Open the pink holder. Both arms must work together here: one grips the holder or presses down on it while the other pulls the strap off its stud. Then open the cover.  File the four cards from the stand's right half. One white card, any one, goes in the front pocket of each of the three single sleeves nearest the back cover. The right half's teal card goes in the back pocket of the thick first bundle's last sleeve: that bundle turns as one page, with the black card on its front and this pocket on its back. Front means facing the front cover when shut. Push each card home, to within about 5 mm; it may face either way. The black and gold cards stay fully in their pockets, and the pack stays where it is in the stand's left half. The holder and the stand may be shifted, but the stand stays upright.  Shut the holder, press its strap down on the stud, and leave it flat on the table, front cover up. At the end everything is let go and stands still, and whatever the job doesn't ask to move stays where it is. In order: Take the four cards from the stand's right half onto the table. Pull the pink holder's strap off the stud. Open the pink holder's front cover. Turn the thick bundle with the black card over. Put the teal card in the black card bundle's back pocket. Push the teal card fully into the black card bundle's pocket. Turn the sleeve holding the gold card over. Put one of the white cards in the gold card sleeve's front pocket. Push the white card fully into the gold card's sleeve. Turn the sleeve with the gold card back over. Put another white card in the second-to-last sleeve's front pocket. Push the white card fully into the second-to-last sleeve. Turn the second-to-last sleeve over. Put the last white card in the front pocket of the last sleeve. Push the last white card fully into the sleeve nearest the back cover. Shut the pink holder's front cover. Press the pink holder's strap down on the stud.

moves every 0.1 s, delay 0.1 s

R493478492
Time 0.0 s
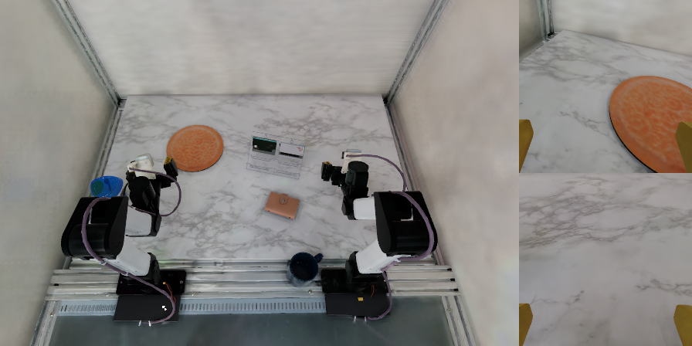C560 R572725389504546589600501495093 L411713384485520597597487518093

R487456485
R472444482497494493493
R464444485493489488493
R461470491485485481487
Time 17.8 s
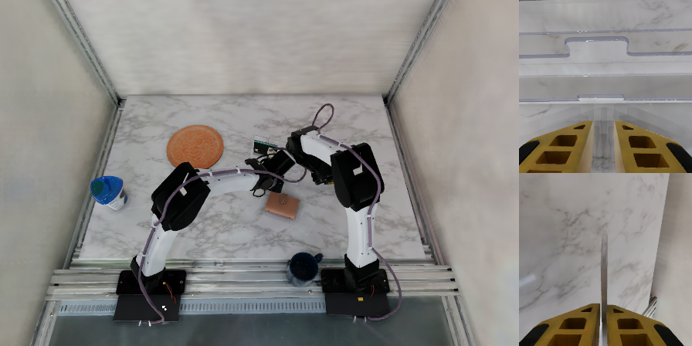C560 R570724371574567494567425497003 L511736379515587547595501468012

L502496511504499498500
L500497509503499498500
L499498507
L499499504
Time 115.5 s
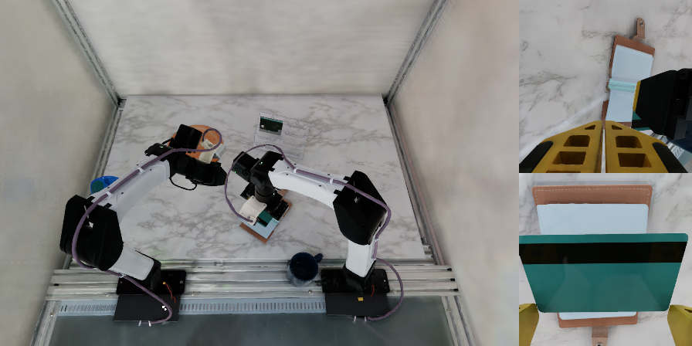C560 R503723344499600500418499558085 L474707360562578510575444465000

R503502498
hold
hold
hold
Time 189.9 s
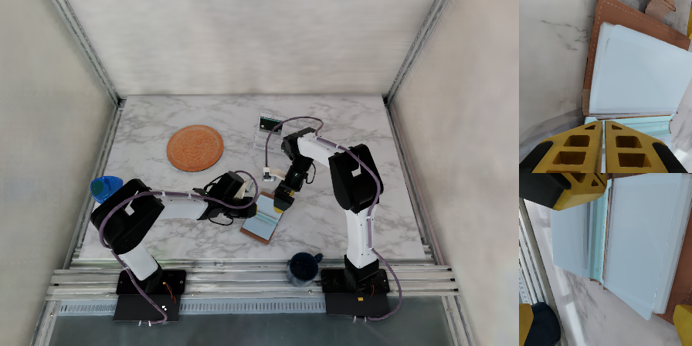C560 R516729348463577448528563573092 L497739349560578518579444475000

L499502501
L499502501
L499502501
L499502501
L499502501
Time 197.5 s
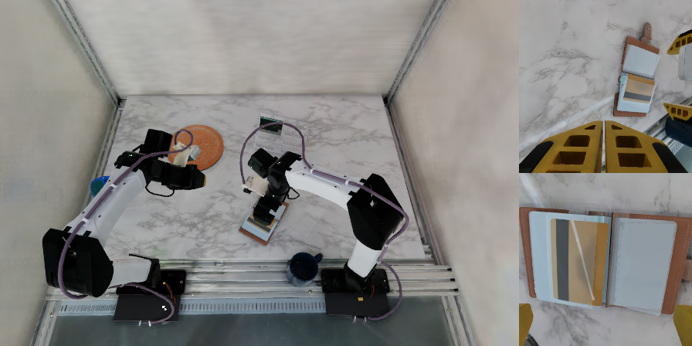C560 R507724345485599498543509590092 L459702356561577519579444475000

L499502499
L499502499
L499502499
L499502499
L499502499
L499502499
L499502499
hold
L499502499
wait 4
R492505490497501497500
R486509481494502495500
R486510480494503495500
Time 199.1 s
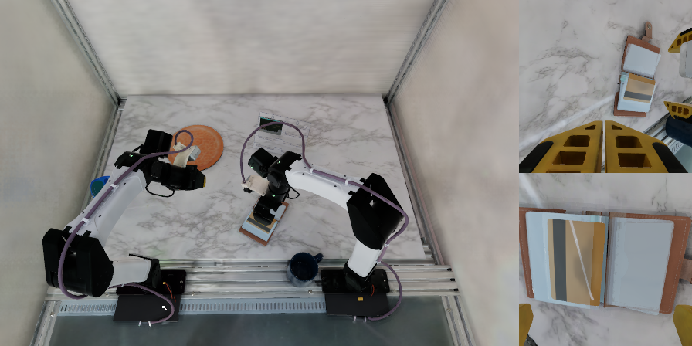C560 R506724345485599497544509589092 L459702356561577519579444475000

R487510476493503494500
R490508478493504495500
R490507481494504495500
R492507481494503495500
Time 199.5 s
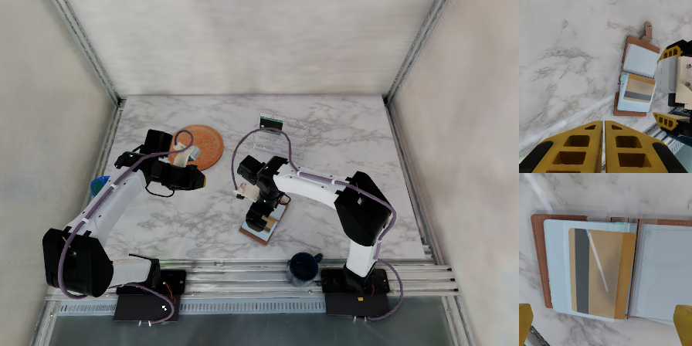C560 R502728340490599493546511588092 L459702356561577519579444475000

R494505483495503496500
R496506486496502497500
R498507488496502498500
R498509488496501498500
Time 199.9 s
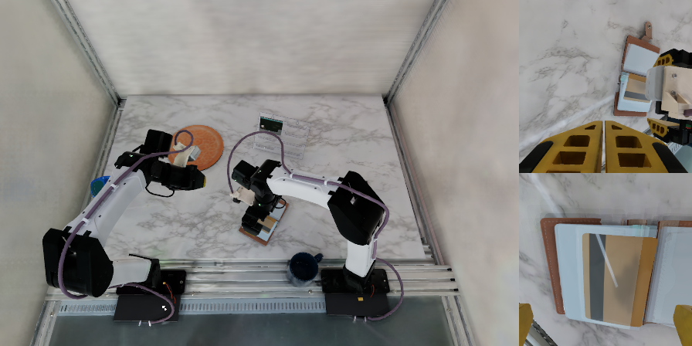C560 R500729338493599491548512587092 L459702356561577519579444475000

R498510488497501499500
R497511488497500499500
R497510489
R498510490
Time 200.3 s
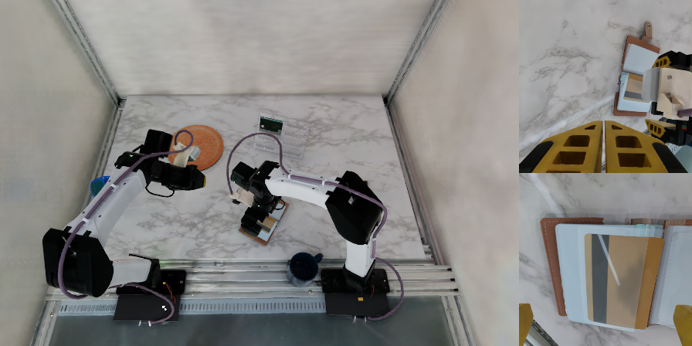C560 R500730337494599490548512587092 L459702356561577519579444475000

R499509490
R498508491
R499508490
R499508490
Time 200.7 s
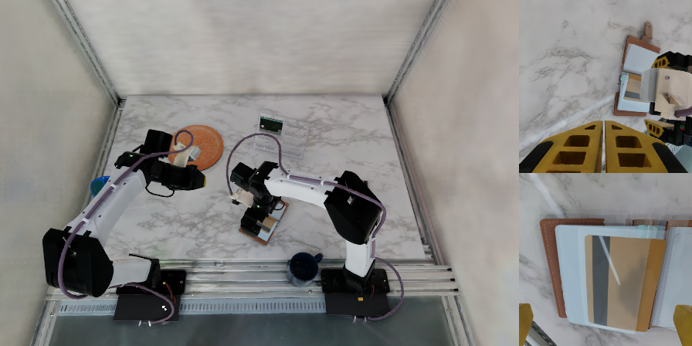C560 R500731337494599490549512587092 L459702356561577519579444475000

R499507491
R499504494
R499502498
hold
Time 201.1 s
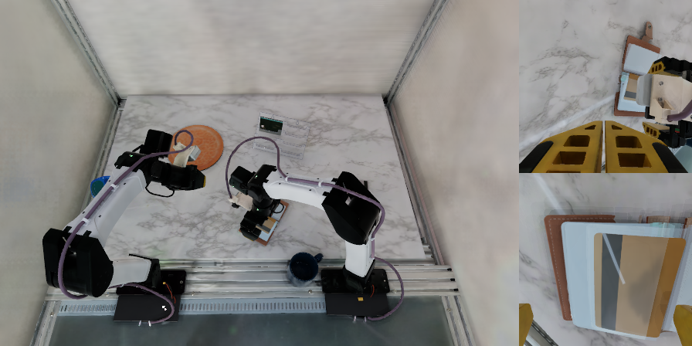C560 R499733335494599488548513587092 L459702356561577519579444475000

hold
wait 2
R500502498
R499503497
R499505497
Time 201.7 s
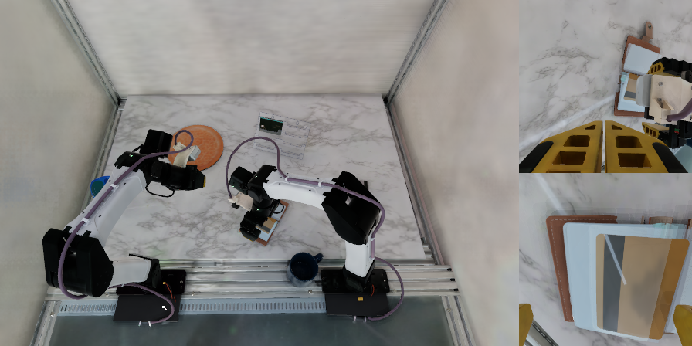C560 R499733334494599488549514586092 L459702356561577519579444475000

R499506498
R500506500
R500506502
R500505502
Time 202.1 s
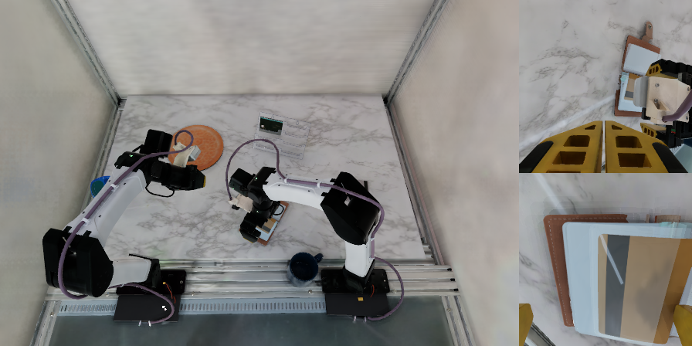C560 R499734334494599488549514586092 L459702356561577519579444475000

R501505501
R502505501
R501505501
R501505501
R501505501
R501505501
R501505500
R501504499
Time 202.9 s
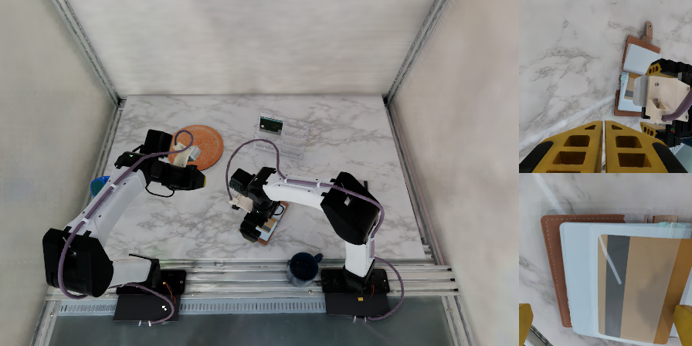C560 R499734334494599489549513586092 L459702356561577519579444475000

R500504499
R500503498
R500503498
R500501498
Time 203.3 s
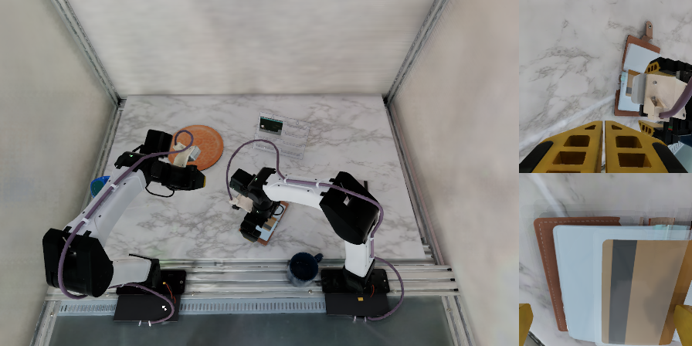C560 R499736335495599489549512586093 L459702356561577518579444475000

R500498498
R499498497
R499498497
R500495499
R501491500500500500500
R503489503505500497500
R504488506509500494500
R506487509513500493500
